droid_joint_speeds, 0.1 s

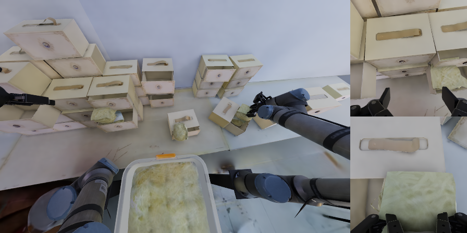R joints -97 -93 -123 -42 106 -54, 477 -596 133, 23 26 -94, 74 -67 -1, 53. L joints -44 -52 -110 -87 71 43, 366 541 435, 47 2 -88, 1 -100 -2, 88. Camera 89 17 785, 49 -6 -87, -5 -100 4

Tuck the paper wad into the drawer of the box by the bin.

[0.09, 0.15, -0.15, 0.03, -0.02, 0.09, 0.84, 0.00, 0.00, 0.00, 0.00, 0.00, 0.00, 0.00]
